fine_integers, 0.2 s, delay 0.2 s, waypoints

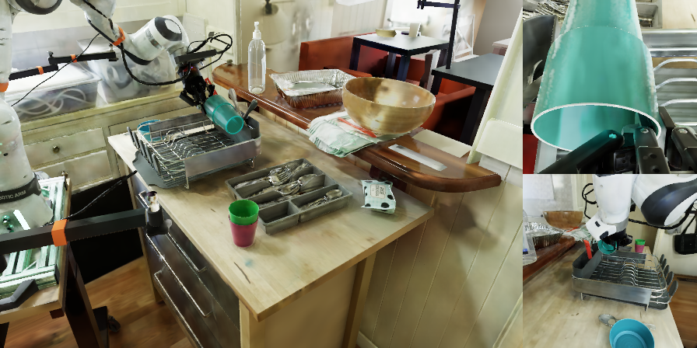R 585 110 193, 17 -66 -73, -98 -21 -4, 7. Camera 314 -1074 684, 32 79 -52, 93 -37 1
58530,11032,19307,19909,-16308,8251,683

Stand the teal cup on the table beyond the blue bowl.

57668,11125,19586,19836,-16126,7752,9
